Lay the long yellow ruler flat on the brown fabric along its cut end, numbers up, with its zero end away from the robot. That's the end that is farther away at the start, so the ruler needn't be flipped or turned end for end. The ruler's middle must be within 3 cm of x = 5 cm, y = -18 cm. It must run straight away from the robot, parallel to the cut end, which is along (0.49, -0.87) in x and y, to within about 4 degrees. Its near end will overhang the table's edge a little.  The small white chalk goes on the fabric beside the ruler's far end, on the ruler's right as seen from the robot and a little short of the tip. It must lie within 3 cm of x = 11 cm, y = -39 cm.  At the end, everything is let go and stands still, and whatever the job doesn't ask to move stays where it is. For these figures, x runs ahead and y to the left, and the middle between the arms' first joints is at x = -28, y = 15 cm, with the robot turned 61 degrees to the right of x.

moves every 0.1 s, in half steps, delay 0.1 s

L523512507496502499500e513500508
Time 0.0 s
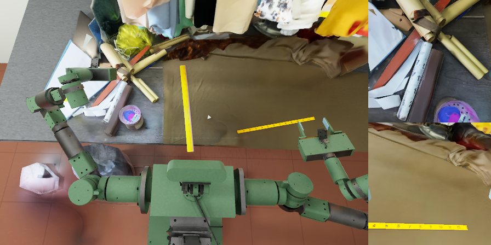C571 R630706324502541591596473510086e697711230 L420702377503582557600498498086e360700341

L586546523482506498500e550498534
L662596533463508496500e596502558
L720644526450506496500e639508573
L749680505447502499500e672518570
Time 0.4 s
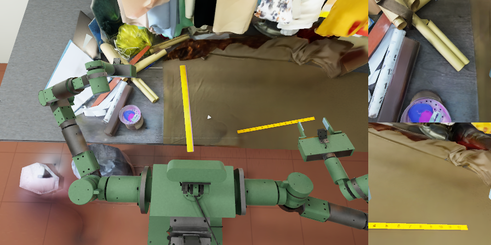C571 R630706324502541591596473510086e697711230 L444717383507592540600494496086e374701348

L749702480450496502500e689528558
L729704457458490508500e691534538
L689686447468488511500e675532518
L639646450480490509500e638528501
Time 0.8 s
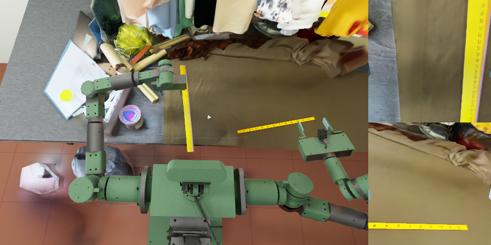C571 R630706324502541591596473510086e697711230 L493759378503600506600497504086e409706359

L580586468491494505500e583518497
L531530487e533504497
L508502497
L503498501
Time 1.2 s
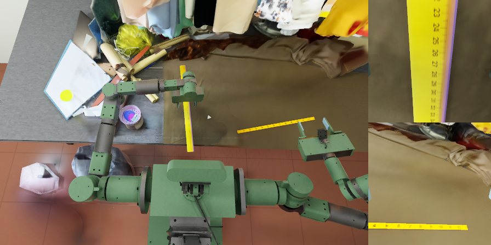C571 R630706324502541591596473510086e697711230 L507775372499600498600501509086e426710359

hold
hold
L502496499
hold
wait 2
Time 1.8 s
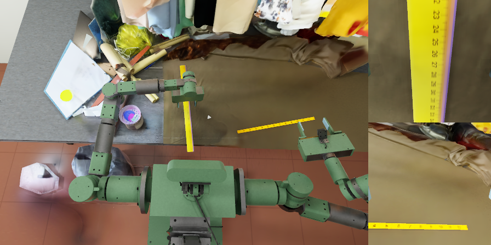C571 R630706324502541591596473510086e697711230 L507775372499600499600501509086e426710359

hold
L501502502500500500481
L501504502500500500481
L503504501500500500492
L503504501
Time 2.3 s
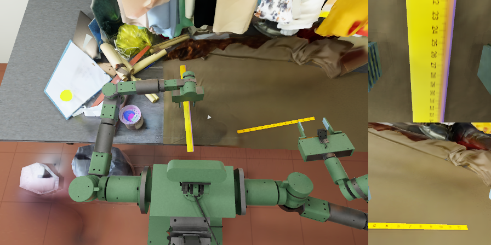C571 R630706324502541591596473510086e697711230 L507775372500600499600501509069e426710359

L503504501
L503504501
hold
L501502502500500500480
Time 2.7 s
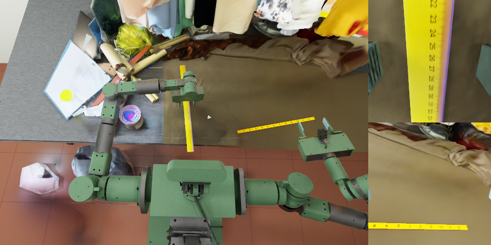C571 R630706324502541591596473510086e697711230 L508775373499600499600501509067e427710359

L501504502500500500480
L503506501500500500492
L503504501
L503504501
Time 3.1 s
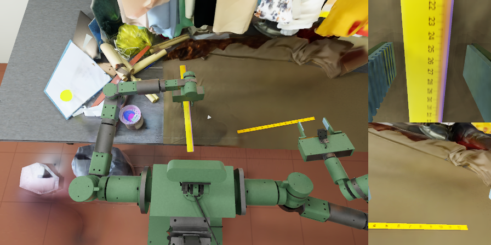C571 R630706324502541591596473510086e697711230 L508776373499600499600501509048e427711359

L501504502
L500504500
L500504500
L500504500
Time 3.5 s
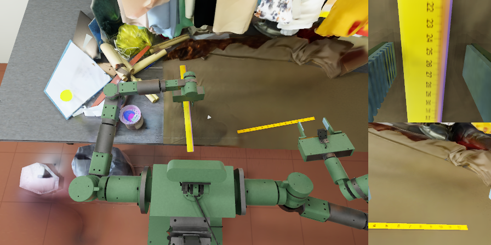C571 R630706324502541591596473510086e697711230 L508777373500600499600501509048e427711359

L500504500
L500506500
L502506499
L502504499
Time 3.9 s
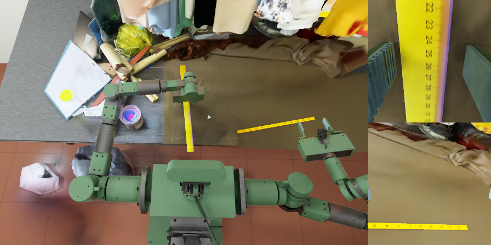C571 R630706324502541591596473510086e697711230 L508778373500600499600501509048e427712359

L500504500
L499506498
L499506498
L500504500
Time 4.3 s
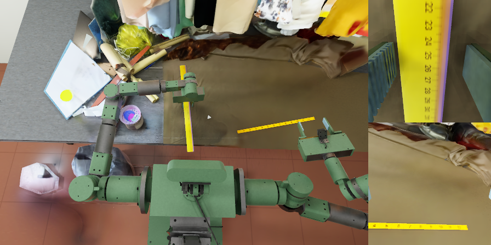C571 R630706324502541591596473510086e697711230 L509779373500600499600501509048e427712359

L500504500
L500506500
L500506500
L500500500
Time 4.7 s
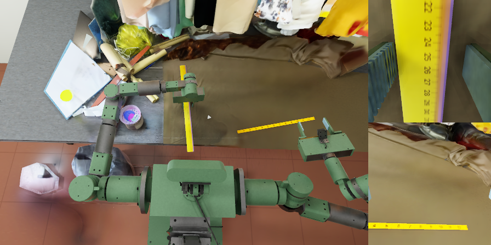C571 R630706324502541591596473510086e697711230 L509780373500600499600500509047e427713359

hold
hold
L499498498
L497496499
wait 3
L500500500500500500460
L500500500500500500460
L504500501500500500467
L503500501500500500467
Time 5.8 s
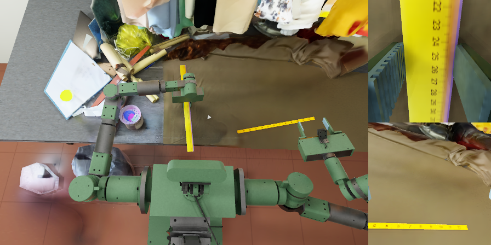C571 R630706324502541591596473510086e697711230 L507779373499600499600502509034e427712359

L502500499499500498467
L502492499
L502484499
L502476499
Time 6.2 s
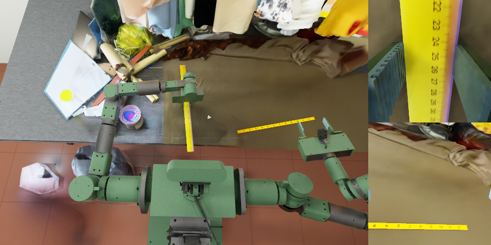C571 R630706324502541591596473510086e697711230 L508779373499600499600501509034e427712359

L503472501
L498484501
L500496500
hold
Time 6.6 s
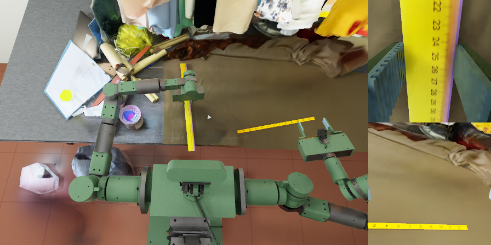C571 R630706324502541591596473510086e697711230 L508775373500600499600500509034e426710359

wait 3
L468502505503504501490e469498502
L399508507503512501490e398496505
L348512502500518500490e347496498
L372512496498512501490e370496492
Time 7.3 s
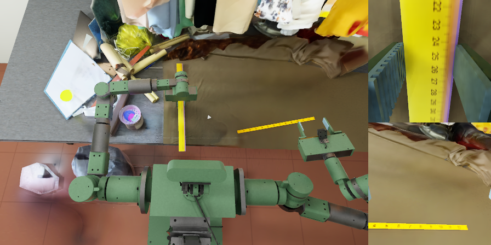C571 R630706324502541591596473510086e697711230 L495776373499600500600501502034e416710359

L440506497e440498493
L487500500
hold
hold
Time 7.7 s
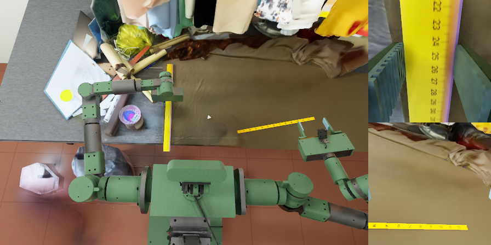C571 R630706324502541591596473510086e697711230 L483777373499600499600501499034e402709358

hold
L500506500
L500510500
L500510500
L500510500
L500506500500500500515
L500502500500500500515
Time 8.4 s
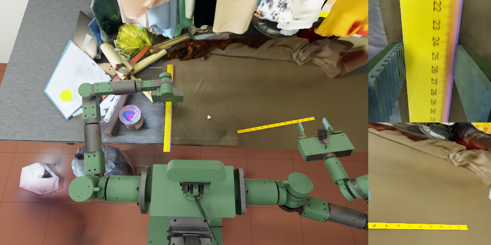C571 R630706324502541591596473510086e697711230 L483779373499600499600501499036e402710358

L500500500500500500511
hold
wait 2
L500472500500500500505
L500444500500500500505
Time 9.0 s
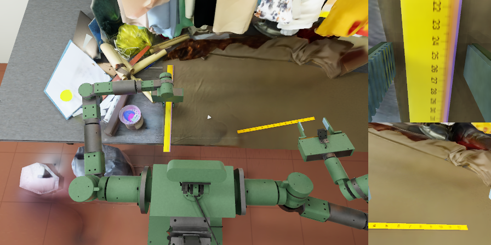C571 R630706324502541591596473510086e697711230 L483778373499600499600501499050e402710358

L501460502
L500488500
hold
hold
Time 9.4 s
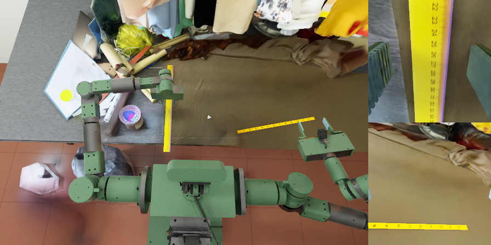C571 R630706324502541591596473510086e697711230 L483772373499600500600501498054e404706358

L515500499500502500500e513500502
L558502495500506500500e553498505
L610506487499508498500e602496507
L647508473499512498500e640496500
L667510455500514500500e663498488
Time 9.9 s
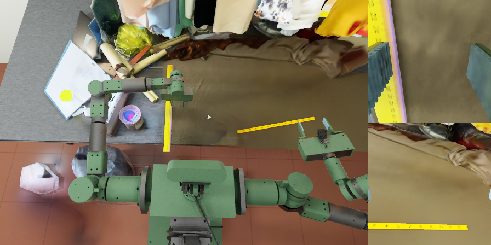C571 R630706324502541591596473510086e697711230 L499773371500600499600500494054e418706358

L670514441501514502500e669500474
L655514434500514500500e652500462
L622512437500512500500e618502461
L572508458500506500500e573502473
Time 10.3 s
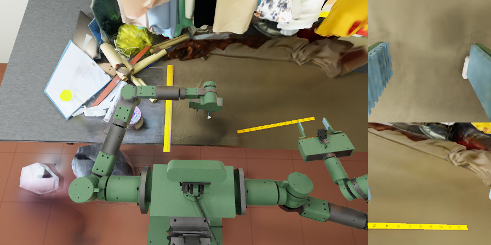C571 R630706324502541591596473510086e697711230 L532776359500600499599500485054e448706354

L528502482e528500488
L506500498
hold
hold
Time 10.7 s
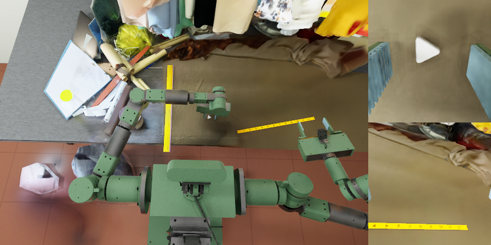C571 R630706324502541591596473510086e697711230 L538776355500600499598500483054e456706351

hold
hold
L500502500502500499491
L500504500502500499491
L499504498
